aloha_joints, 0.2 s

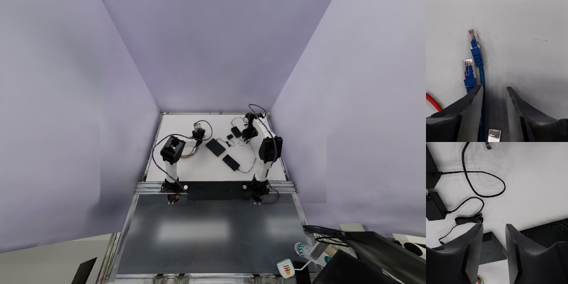R joints 6 110 97 -77 7 78, 357 -249 123, 3 -11 -99, -95 -32 0, 24. L joints -28 114 61 9 -34 -23, 445 160 22, 79 20 -58, 19 -98 -8, 28. Camera -171 11 954, 52 0 -86, -1 -100 -1
[-0.496, 1.993, 1.068, 0.149, -0.586, -0.394, 0.31, 0.107, 1.917, 1.701, -1.335, 0.117, 1.357, 0.26]

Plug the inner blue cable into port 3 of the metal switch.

[-0.467, 1.999, 1.136, 0.158, -0.685, -0.481, 0.31, 0.107, 1.917, 1.701, -1.335, 0.117, 1.357, 0.27]
